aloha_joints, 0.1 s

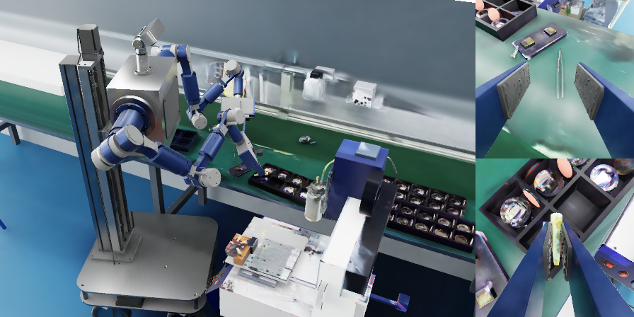R joints -49 113 33 -73 1 93 47, 421 71 116, 48 11 -87, 25 -97 1, 9. L joints -97 -89 62 -123 -65 132 68, 297 316 136, 6 -76 -64, -100 -8 0, 50. Camera 496 -1560 1296, -9 82 -56, 99 10 0
[-1.693, -1.546, 1.074, -2.148, -1.138, 2.302, 1.188, 0.58, -0.863, 1.975, 0.573, -1.281, 0.012, 1.629, 0.828, 0.10]

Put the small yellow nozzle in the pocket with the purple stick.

[-1.693, -1.546, 1.074, -2.148, -1.138, 2.302, 1.188, 0.58, -0.866, 1.976, 0.568, -1.274, 0.009, 1.619, 0.832, 0.00]
